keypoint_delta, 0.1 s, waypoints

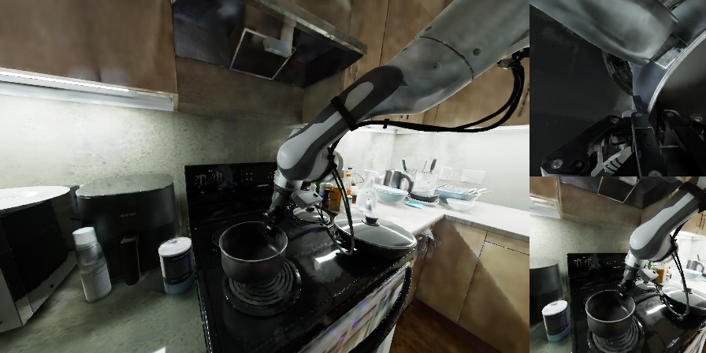R 26 291 484, -26 96 2, -62 -15 -77, 10. Camera 377, 0 20 98, 100 -2 0

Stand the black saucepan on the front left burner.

R519503483491497493504500507
